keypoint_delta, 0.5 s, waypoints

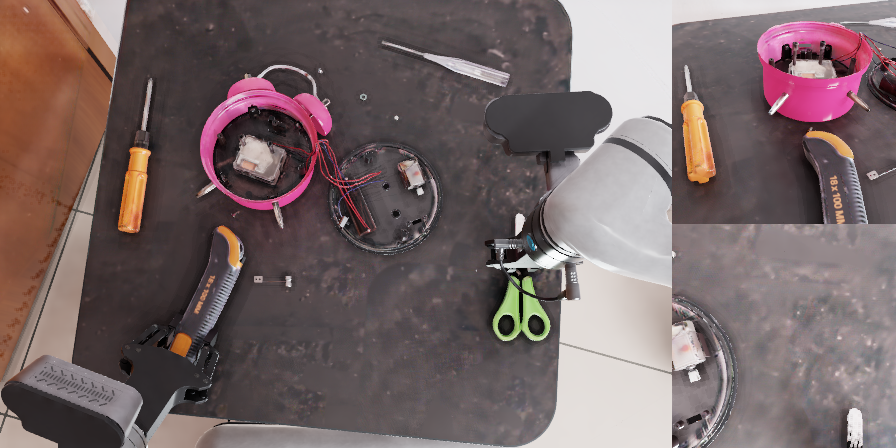R 175 829 127, 0 100 0, 100 0 1, 14. L -156 823 53, 28 71 65, 92 -1 -39, 30. Camera 840, -1 98 20, 100 1 0

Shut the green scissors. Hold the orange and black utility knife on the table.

R499497498485500497511501499 L500500500473500511528500488
